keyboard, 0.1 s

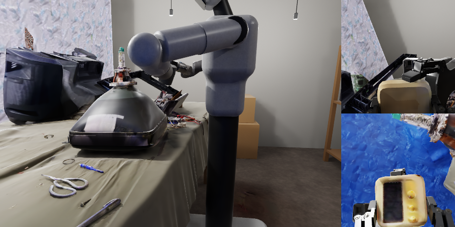R -48 -14 1201, -53 -17 -83, -30 95 0, 63. L -54 -19 1185, -15 -24 96, 93 30 22, 65. Camera 359, 0 21 98, 100 0 0

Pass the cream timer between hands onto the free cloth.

R> x36 L> x41
